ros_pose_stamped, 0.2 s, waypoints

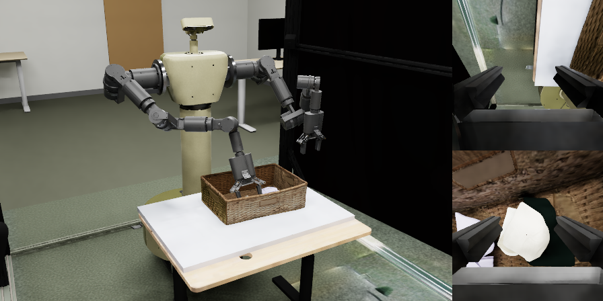R 521 21 49, 37 8 -93, -23 -96 -17, 78. L 394 427 162, -6 1 -100, 3 -100 -1, 78. Camera 1909 -836 874, -83 44 -34, 47 88 0
right_pose: {position: {x: 0.5211, y: 0.0205, z: 0.0492}, orientation: {x: -0.973, y: 0.129, z: -0.182, w: 0.066}}
right_gripper: {position: 0.0776}
left_pose: {position: {x: 0.3939, y: 0.4270, z: 0.1620}, orientation: {x: -1.000, y: -0.014, z: 0.028, w: 0.003}}
left_gripper: {position: 0.0776}

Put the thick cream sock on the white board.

right_pose: {position: {x: 0.5220, y: 0.0216, z: 0.0459}, orientation: {x: -0.973, y: 0.128, z: -0.182, w: 0.066}}
left_pose: {position: {x: 0.3931, y: 0.4249, z: 0.1603}, orientation: {x: -1.000, y: -0.014, z: 0.028, w: 0.002}}
